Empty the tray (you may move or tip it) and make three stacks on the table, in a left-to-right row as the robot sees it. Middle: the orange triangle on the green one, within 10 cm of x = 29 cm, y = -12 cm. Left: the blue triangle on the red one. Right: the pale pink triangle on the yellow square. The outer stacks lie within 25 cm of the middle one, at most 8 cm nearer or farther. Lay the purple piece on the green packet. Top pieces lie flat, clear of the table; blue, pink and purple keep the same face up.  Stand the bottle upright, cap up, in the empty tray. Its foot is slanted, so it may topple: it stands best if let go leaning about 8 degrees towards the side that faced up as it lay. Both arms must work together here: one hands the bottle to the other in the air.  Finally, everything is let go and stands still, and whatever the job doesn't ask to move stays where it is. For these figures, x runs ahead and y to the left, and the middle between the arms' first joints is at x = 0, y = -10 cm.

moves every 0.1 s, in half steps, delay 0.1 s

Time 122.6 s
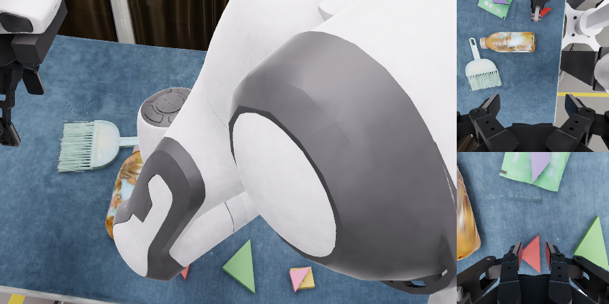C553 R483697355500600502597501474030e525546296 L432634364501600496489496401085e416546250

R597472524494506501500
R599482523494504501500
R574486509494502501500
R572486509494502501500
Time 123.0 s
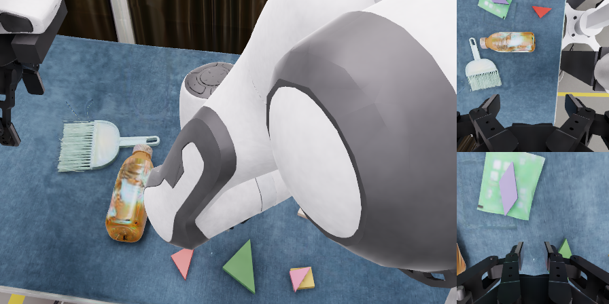C553 R496694362500600502595500470028e529545295 L432634364501600496489496401085e416546250

R573486513494502501500
R582486520494504501500
R565486512494502501500
R568488518494504501500
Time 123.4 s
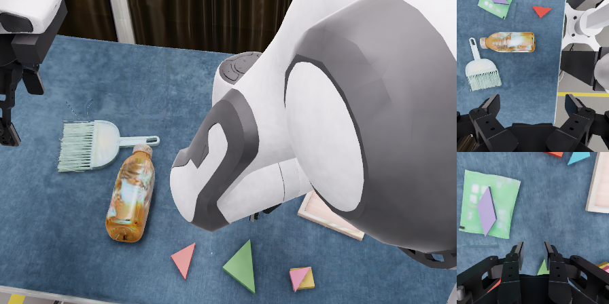C553 R506694367501600503594500467028e532545296 L432634364501600496489496401085e416546250

R568488524492504503500
R576488531492504503500
R585490538492504503500
R589494541494504501500
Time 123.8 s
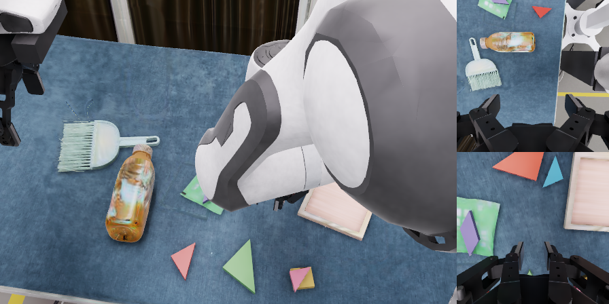C553 R516693372501600503593500463028e534545297 L432634364501600496489496401085e416546250

R583498538492504501500
R559502527492502503500
R546510521492502503500
R535518515492504503500
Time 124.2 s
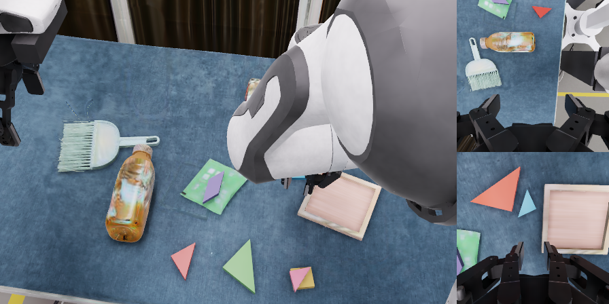C553 R528693379501600503591500459028e537546300 L432634364501600496489496401085e416546250

R530522512492504503500
R524520509492502503500
R519520507494502503500
R515518506495500505500
